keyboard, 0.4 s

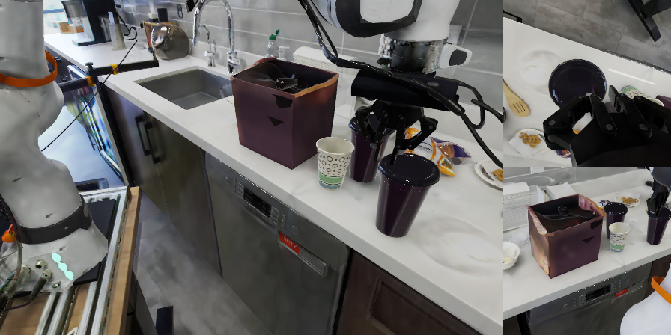R 243 314 496, 0 100 1, -84 0 54, 25. Camera 478, -2 55 83, 100 4 0

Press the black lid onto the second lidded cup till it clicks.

> r20 x1
